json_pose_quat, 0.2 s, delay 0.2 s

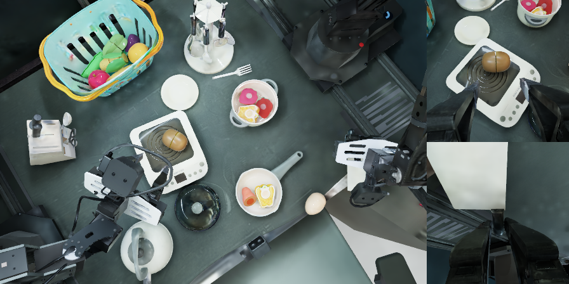R -228 -342 53, 33 -28 -90, 64 77 -1, 13. L -12 84 149, 34 -68 -65, -89 -45 1, 50. Camera -123 13 716, 13 -10 -99, -58 -81 1
{"right": {"position": [-0.228, -0.342, 0.053], "rotation": [0.208, 0.328, 0.918, -0.078], "gripper": 0.013}, "left": {"position": [-0.012, 0.084, 0.149], "rotation": [0.223, 0.774, -0.475, 0.353], "gripper": 0.050}}

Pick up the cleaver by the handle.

{"right": {"position": [-0.209, -0.326, 0.066], "rotation": [0.237, 0.344, 0.908, -0.038], "gripper": 0.000}}
